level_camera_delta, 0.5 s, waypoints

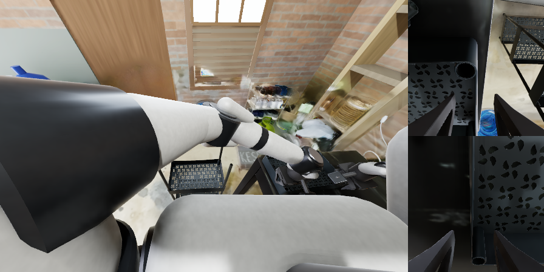R 615 534 223, 9 100 2, -14 -1 99, 40. L 348 523 230, -5 99 14, -99 -3 -12, 40. Base. Camera 1326, 1 73 69, 100 -2 0

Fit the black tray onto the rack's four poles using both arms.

R501510500500500500501 L500510501501500500501 B500500500
